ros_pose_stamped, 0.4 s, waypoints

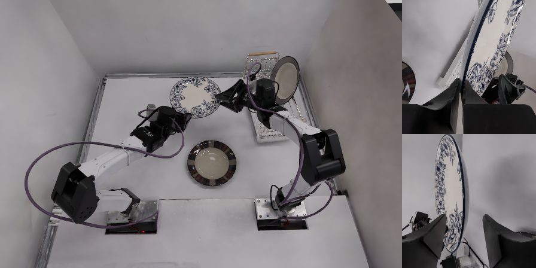R 406 -68 245, 62 72 -31, 5 -42 -90, 51. L 333 71 236, 81 -29 -51, 48 -18 86, 5. Camera -164 30 976, 48 -1 -87, -2 -100 0
right_pose: {position: {x: 0.4055, y: -0.0684, z: 0.2450}, orientation: {x: -0.793, y: 0.157, z: -0.288, w: 0.514}}
right_gripper: {position: 0.0512}
left_pose: {position: {x: 0.3328, y: 0.0710, z: 0.2358}, orientation: {x: 0.711, y: 0.501, z: 0.285, w: 0.402}}
left_gripper: {position: 0.0055}

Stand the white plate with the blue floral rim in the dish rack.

right_pose: {position: {x: 0.4278, y: -0.0569, z: 0.2428}, orientation: {x: -0.787, y: 0.164, z: -0.308, w: 0.510}}
right_gripper: {position: 0.0517}
left_pose: {position: {x: 0.3328, y: 0.0710, z: 0.2359}, orientation: {x: 0.711, y: 0.501, z: 0.285, w: 0.403}}
left_gripper: {position: 0.0000}
